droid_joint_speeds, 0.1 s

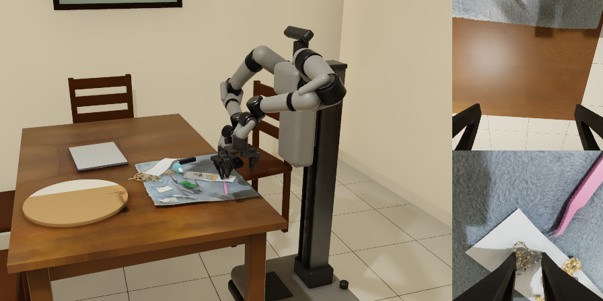R joints -32 45 -80 -129 -48 63 -72, 281 -65 19, -1 -2 -100, 97 26 -1, 24. L joints -55 73 -74 -141 -6 58 -57, 313 181 144, 2 0 -100, -100 -1 -2, 89. Camera 916 1697 819, -32 -88 -34, -94 34 0

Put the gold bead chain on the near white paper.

[-0.01, -0.01, 0.00, 0.01, 0.00, 0.01, -0.02, 0.78, 0.00, 0.00, 0.00, 0.00, 0.00, 0.00, 0.00, 0.01]
